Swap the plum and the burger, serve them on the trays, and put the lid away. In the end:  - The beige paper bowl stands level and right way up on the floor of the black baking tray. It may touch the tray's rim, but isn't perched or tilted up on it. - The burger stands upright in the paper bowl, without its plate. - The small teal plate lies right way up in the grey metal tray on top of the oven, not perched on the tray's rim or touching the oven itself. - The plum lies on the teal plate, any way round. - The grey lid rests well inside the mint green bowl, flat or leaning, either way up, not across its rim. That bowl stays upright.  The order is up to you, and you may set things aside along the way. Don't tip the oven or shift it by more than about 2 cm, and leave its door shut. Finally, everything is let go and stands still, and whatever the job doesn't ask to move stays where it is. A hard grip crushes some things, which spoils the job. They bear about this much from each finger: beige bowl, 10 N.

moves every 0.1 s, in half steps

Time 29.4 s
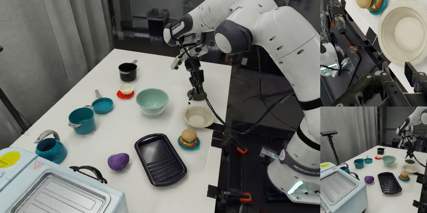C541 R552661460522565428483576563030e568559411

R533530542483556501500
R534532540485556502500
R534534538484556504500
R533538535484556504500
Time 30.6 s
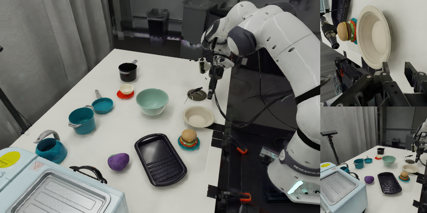C541 R565677468470555423523583551030e584569426

R474516475496516505500
R475512478498516506500
R475510478498516506500
R477506480498514506500
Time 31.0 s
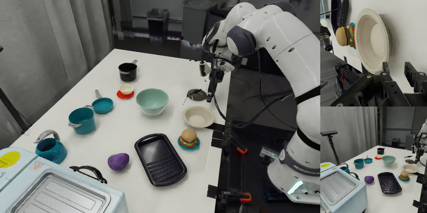C541 R564679466465555424526584548030e583569425

R478500483498510506500
R479496487500508506500
R480496492500506506500
R479494494500506506500
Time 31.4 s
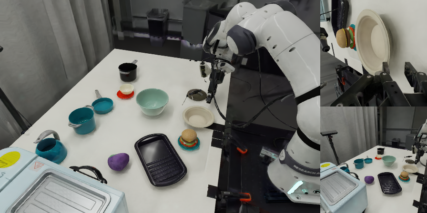C541 R564680465464554424526584548030e583568425

R481496494500506506500
R481496494500506506500
R485496493498504506500
R491496495
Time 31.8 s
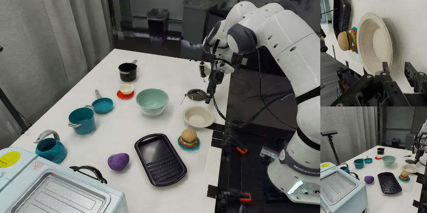C541 R562680464462554425525584547030e583567425

R496498499
hold
R503500505
R503500503
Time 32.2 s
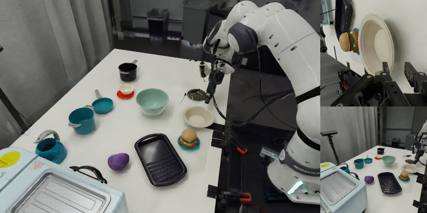C541 R561679464461553425525585547030e584567425

hold
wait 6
R488512490
R477524478
R473532466
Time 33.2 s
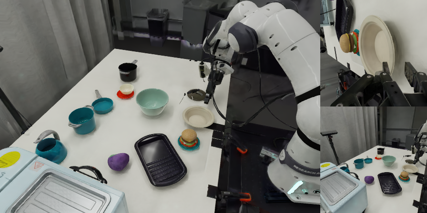C541 R560680463460552425524585546030e583567425

R473536458
R479534458
R486530462502500499491
R493524469502500499491
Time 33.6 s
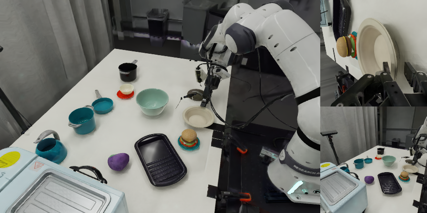C541 R556684458461553424525585546025e581567423

R496518474502500501492
R496512478
R498510480
R498510480
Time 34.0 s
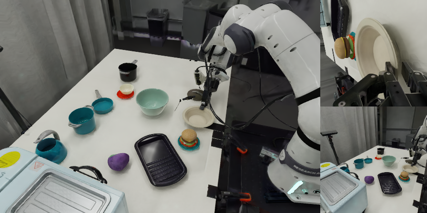C541 R555686456461553424526585546021e580567423

R498510480
R497508482
R498506485
R502504488
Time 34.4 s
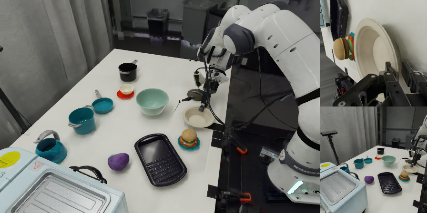C541 R554688454461552424526585545021e579567422

R503502490
R502500492
R502500492503500503490
R502500492503500503490
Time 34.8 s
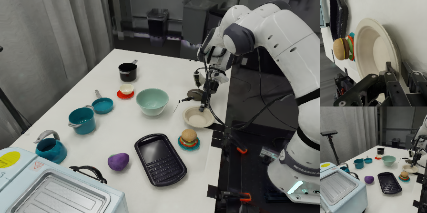C541 R554688454461553424526585546015e579567422

R504500493503500503492
R504500495
hold
hold
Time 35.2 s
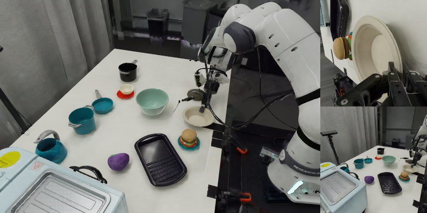C541 R554688453460553425525585547011e579565422

hold
hold
hold
hold
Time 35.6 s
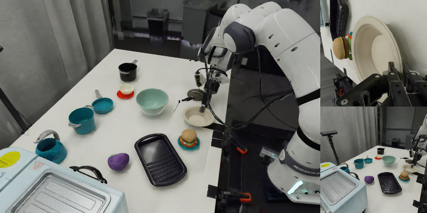C541 R555687453460553425525585547011e578565421

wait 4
R498478499
R498452499
R485418487
R475386473
R455378449
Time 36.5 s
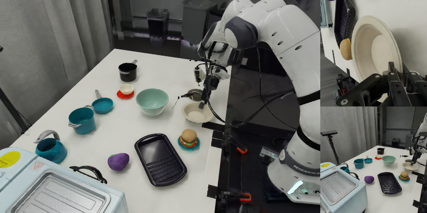C541 R552679453460554426524584549011e578559418

R441384427
R437408414495494494500
R438434410498490493500
R449456422499488491500
